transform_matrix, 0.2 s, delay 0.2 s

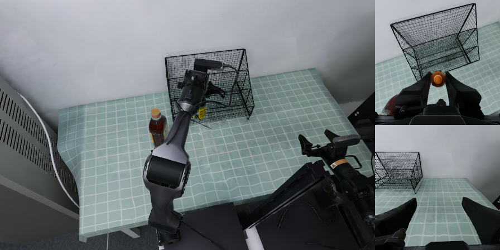R 182 -298 164, 96 -1 -27, -1 -100 1, 100. L 391 102 281, 52 -21 -83, -38 -93 0, 30. Camera -142 257 940, 51 -11 -85, -20 -98 0
right matrix: 0.270 -0.010 0.963 0.182 0.006 -1.000 -0.012 -0.298 0.963 0.009 -0.270 0.164; gripper: 0.100
left matrix: 0.768 -0.376 0.519 0.391 -0.314 -0.927 -0.206 0.102 0.558 -0.005 -0.830 0.281; gripper: 0.030

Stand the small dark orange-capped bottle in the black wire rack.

left matrix: 0.740 -0.391 0.547 0.415 -0.318 -0.920 -0.228 0.093 0.592 -0.006 -0.806 0.297; gripper: 0.000
